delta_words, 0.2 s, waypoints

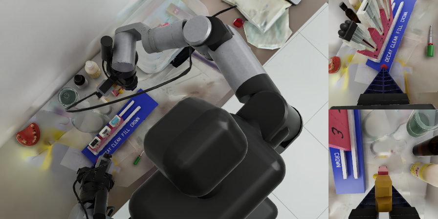R -155 1409 363, -18 96 -19, -74 0 67, 18. L -226 1411 88, -4 74 67, 91 31 -28, 0. Camera 1439, 0 98 19, 100 0 0

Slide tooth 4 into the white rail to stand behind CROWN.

R right 2 up 22 near 1 tipaway 0 close 18 L right 0 cw 1 tipright 1
